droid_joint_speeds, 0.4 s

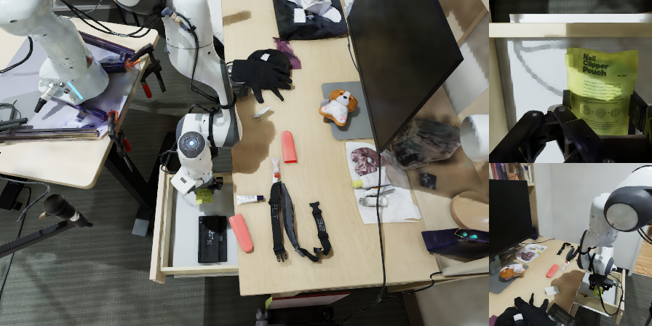R joints 7 64 -24 -113 76 157 -1, 428 -230 -124, -2 2 -100, 98 21 -2, 56. Camera 638 -613 919, -8 44 -89, 98 18 0

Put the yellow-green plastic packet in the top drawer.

[-0.05, 0.21, 0.05, 0.21, 0.05, 0.02, -0.01, 0.82]
